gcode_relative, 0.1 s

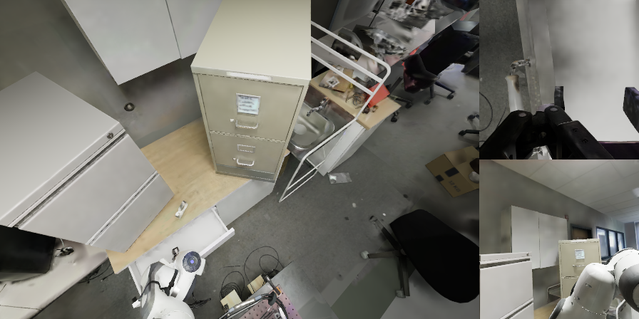R 510 206 48, 25 30 -92, 97 -8 24, 54. Camera 284 -8 1178, 42 -28 -86, -55 -83 0

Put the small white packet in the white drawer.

G91 G1 X13.3 Y-5.1 Z6.7 A0.8 B0.4 C0.5 S53.9
